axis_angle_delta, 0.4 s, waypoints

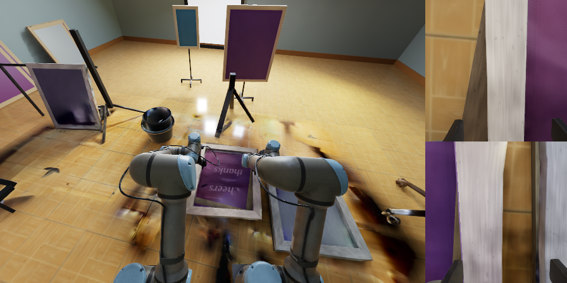R 605 -415 131, 0 0 -100, -16 -99 0, 87. L 665 50 136, 1 0 -100, -14 -99 0, 88. Camera -59 -42 1145, 70 -2 -71, -1 -100 2

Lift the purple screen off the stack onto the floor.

right position: -0.5 3.0 0.1; rotation: 0.88 0.20 -0.44 0.1; gripper: 8.8
left position: 0.0 0.0 0.0; rotation: 0.72 -0.17 0.68 0.1; gripper: 8.7
